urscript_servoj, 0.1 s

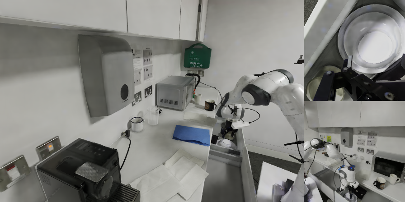R joints -1 40 -41 -119 43 142 -36, 415 -395 -112, -1 -1 -100, 57 82 -1, 81. Camera 223 785 601, 61 -71 -36, -76 -65 -1
servoj([-0.0180, 0.6937, -0.7164, -2.0745, 0.7537, 2.4801, -0.6218])
rq_move(18)

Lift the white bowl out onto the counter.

servoj([-0.0158, 0.6878, -0.7138, -2.0819, 0.7551, 2.4844, -0.6223])
rq_move(17)
